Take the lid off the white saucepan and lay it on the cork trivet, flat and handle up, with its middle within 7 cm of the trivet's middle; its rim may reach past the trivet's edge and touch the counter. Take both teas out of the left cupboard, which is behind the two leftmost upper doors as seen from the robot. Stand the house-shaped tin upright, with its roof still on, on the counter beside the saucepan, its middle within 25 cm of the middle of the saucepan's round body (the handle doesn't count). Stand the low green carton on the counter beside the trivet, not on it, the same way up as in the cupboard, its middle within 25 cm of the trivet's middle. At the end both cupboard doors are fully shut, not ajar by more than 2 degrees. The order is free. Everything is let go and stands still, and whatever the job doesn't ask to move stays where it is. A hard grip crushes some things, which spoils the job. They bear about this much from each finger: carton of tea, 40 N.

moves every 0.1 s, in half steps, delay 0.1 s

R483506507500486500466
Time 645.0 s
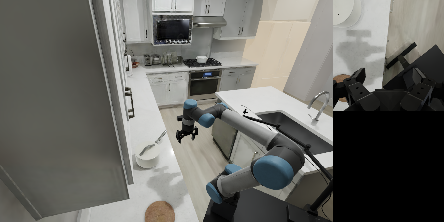C532 R528692457499600503594500533085

R466512515499470498466
R434522528499444498468
R416530534496428498483
R399536541496414498500
R396538541498410497500
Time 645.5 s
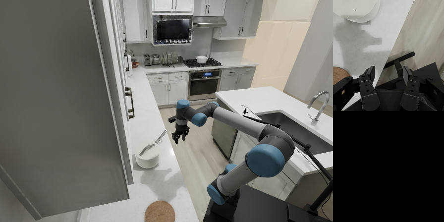C532 R514697463499600501572500570051

R395538542499410498500
R393540540499410498500
R395542542499410498500
R393544540499408498500
R395544542499410498500
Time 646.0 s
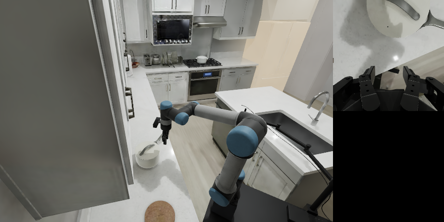C532 R489705473500600500507500600051

R393544540500410497500
R395544542502410499500
R396542541500410500500
R411538535499424498500
R424534528499436498500
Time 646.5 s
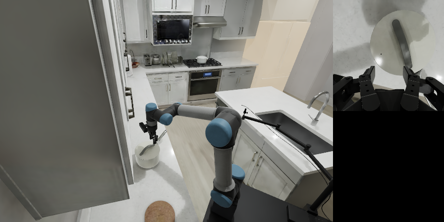C532 R468713482500600500446500584051

R450536519499456498500
R462538515500466500500
R482526506500484500500
R493512500500492500500
R500504497
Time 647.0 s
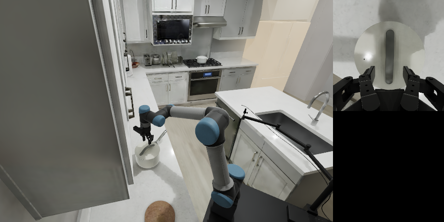C532 R458720487500600501424499565051

R500504497
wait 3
R499528498
R496552501499502498500
R496570501
R497568502
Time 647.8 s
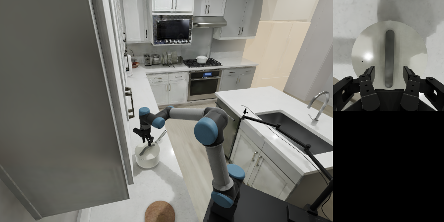C532 R457727487500600500424500565051

R500558500
R500546500
R502526499500502500460
R500512500500502500460
R502504499500500500460
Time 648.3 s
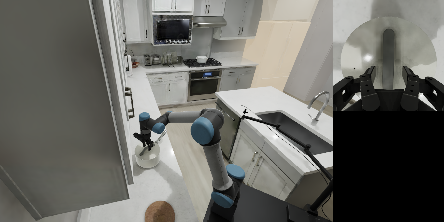C532 R457735487500600500425500566042

R502502499500500500466
R502502499500500500480
R502502499500500500480
R502502499500500500480
hold
R502486499
R502472499
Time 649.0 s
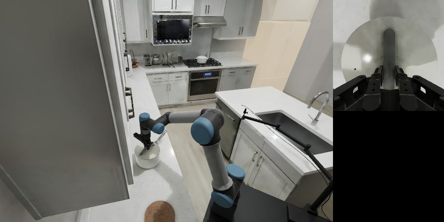C532 R457735487500600500425500566020

R503454490
R503446483
R512448445
R519458410
R529472373
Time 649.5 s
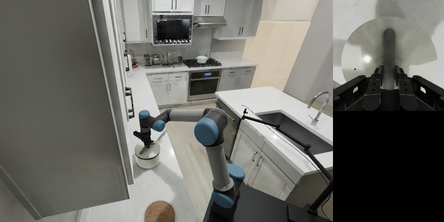C532 R459728480501600500425501566020

R532480363501502502490
R536488355
R537492357
R537504357
R537516360
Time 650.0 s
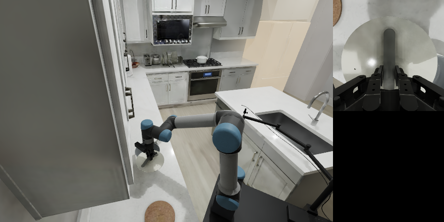C532 R467726448501600500425501566020

R536530363
R536540365
R534548367
R534552367
R535552368
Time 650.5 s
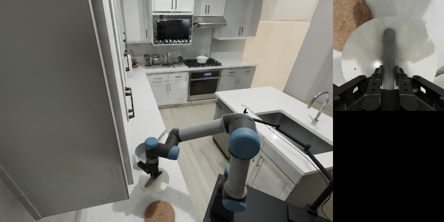C532 R476737413501600500425501566020

R535552368
R532550370
R532550373
R526552400
R521554423
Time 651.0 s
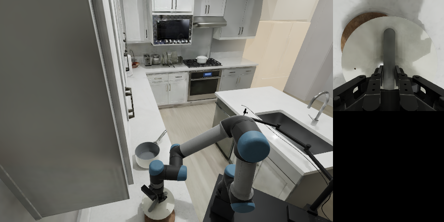C532 R484749384500600500425500566020

R509550459
R506546474
R501536492
R501530494
R497514500500498500518
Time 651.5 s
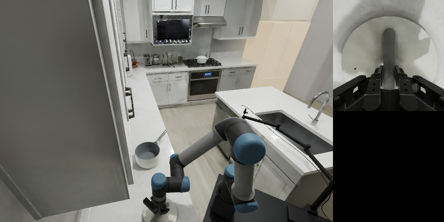C532 R486759378500600500425500566020

R498506501500498500518
R498500501500500500518
R498500501500500500511
hold
hold
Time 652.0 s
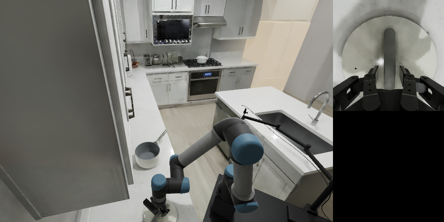C532 R486760378501600500424500565038

hold
hold
R497472502
R498446504498500501500
R491400521495500506500
R485374538490498510500
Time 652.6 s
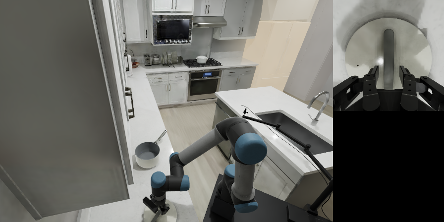C532 R485752379500600499424501565038

R476356559483496515500
R473358569480494517500
R472360577479494518540
R472360577480494520540
R475360578479494518540
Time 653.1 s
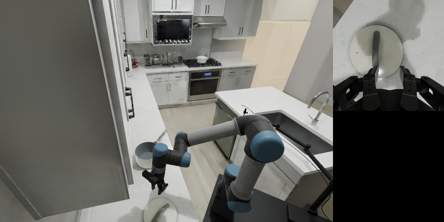C532 R480723393489598486422501563046

R476358576479494518533
R478358578479494518521
R476360579477496519509
R477362581477496519500
R477362581474496519500
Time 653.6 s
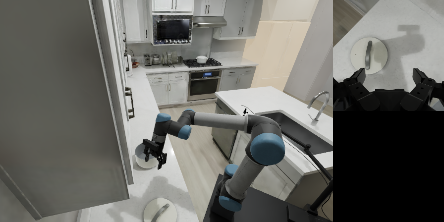C532 R474688413476591466419501559085

R480360581475496520500
R480360581472498520500
R480362581472500520500
R480362581472500520500
R480362581471502521500
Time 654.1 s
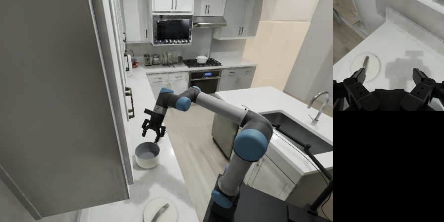C532 R470659429464578449419501558085

R480362581471502521500
R480364581469504522500
R482366580472502523500
R483382569474502522500
R484398556479502518500
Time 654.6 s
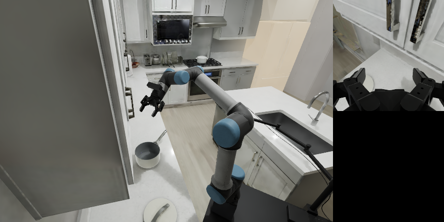C532 R465628448451557434420500559085

R483426532484502512500
R481442514489502508500
R488470501495500504500
R494488499
hold
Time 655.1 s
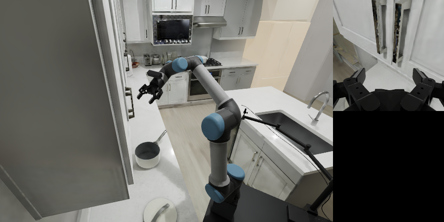C532 R462613453446546429420500560085

hold
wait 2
R490500480500496500500
R482498461500490500500
R472498444500484500500
R470496438500482500500
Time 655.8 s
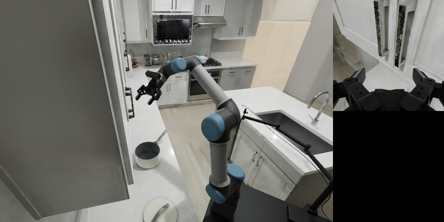C532 R459613448450546426417500556085

R473498443500486500500
R479498451500492500500
R485500466
R489500471
R495498484
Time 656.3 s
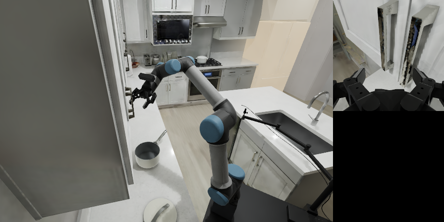C532 R454613438455546423414500551085

R500496490
R514496502500496500500
R525498507
R546498519500492500500
R559498524500494500500
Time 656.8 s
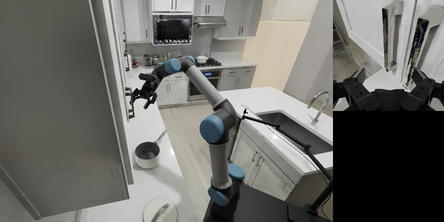C532 R458613438457545422412501548085

R575498535500494500500
R578498540
R569498537
R556496529
R528498514501516502500
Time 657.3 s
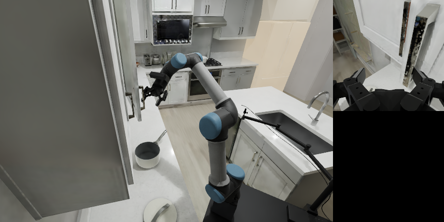C532 R472613445459545421411501546085

R509498506503534500500
R493494500503556500500
R491492504503566498500
R487492502502568499500
R487494499502562499500
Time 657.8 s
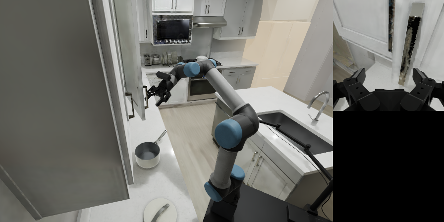C532 R472613448432547444437500577085

R485492496502560499500
R485492496500560497500
R476490498500570497500
R468492501499576498500
R460496507499582498500
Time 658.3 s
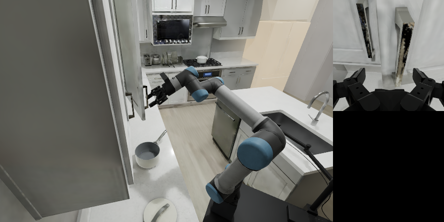C532 R466611448414549485483500599085

R461502514499580498500
R464506519500562497500
R468510521499544498500
R479506512500520500500
R491502504500508500500
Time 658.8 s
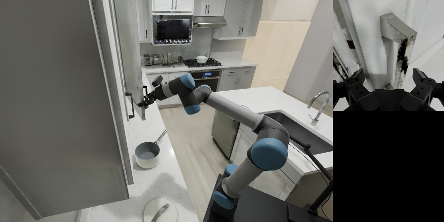C532 R459613451417550523527500596085

hold
hold
hold
hold
R517498507
R535498514
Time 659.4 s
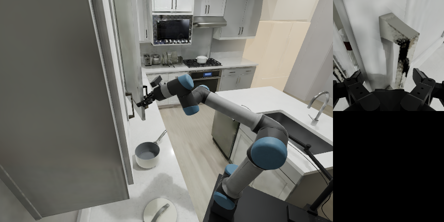C532 R459613452417550525528500596085

R560498525
R572500532
R598498553
R613498567500498500500
R619498586
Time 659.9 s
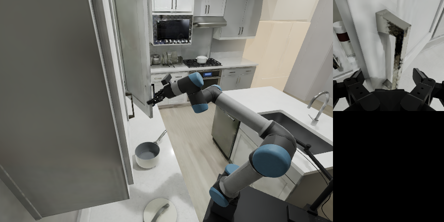C532 R474612460417550524528500596085

R614498593
R605500607500498500500
R597502613
R584502622
R576500628501498502500
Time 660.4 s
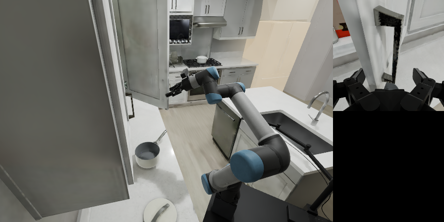C532 R500612485417550523526501596085

R561500636
R552500640500496500500
R539502642
R532500643502496499500
R522500642
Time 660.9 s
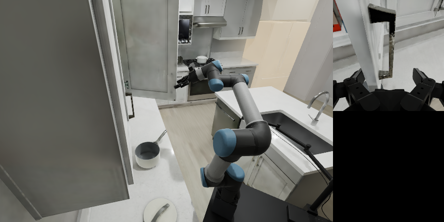C532 R511613517416550520524501597085

R515500643500496500500
R503500631
R497500618
R493500592501498502500
R491500573
